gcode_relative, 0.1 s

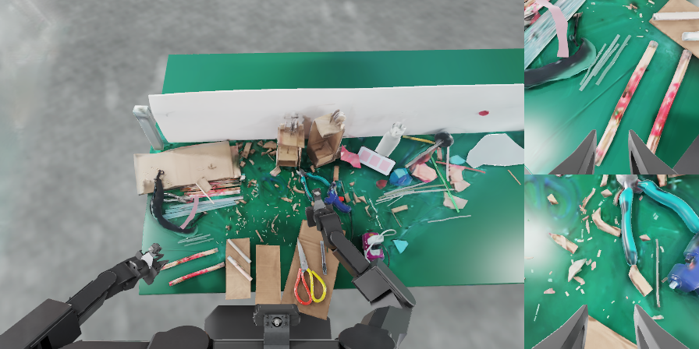R 499 -175 84, 59 16 -79, 24 -97 -1, 37. L 300 369 125, 46 -46 -76, -71 -71 0, 25. Camera 60 31 1271, 45 -1 -90, -1 -100 0

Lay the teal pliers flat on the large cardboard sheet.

T1 G91 G1 X22.8 Y4.5 Z-0.3 A0.7 B-0.7 C1.7 S38.4
T2 G91 G1 X0.0 Y0.0 Z0.0 A0.0 B0.0 C0.0 S26.2
